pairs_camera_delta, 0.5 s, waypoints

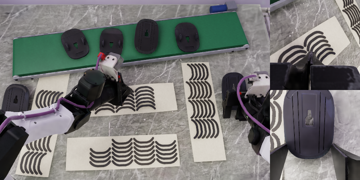R 336 40 888, -7 -51 86, 100 -6 5, 80. L -20 -2 869, 64 -37 68, 77 28 -57, 0. Camera 863, 2 -39 -92

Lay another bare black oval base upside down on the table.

R: position x=+0 y=+7 z=+4 rotation rx=+0.0 ry=+0.2 rz=-0.4 grip=-15 | L: position x=+0 y=+0 z=+0 rotation rx=-0.1 ry=+0.3 rz=+0.0
